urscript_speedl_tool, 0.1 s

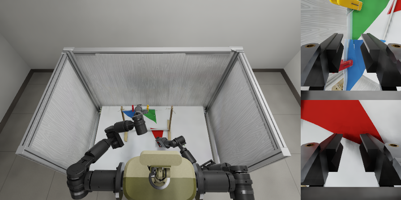R 50 1518 547, -30 88 37, 56 48 -68, 24. L -87 1063 618, -1 81 58, 13 58 -80, 24. Camera 1543, -1 83 56, 100 1 0

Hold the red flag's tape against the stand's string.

speedl(in_tool([-0.054, 0.016, -0.004, 0.00, 0.06, 0.09]), a=5) # right
rq_move(169) # right
speedl(in_tool([0.000, 0.000, 0.000, 0.00, 0.00, 0.00]), a=5) # left
rq_move(171) # left
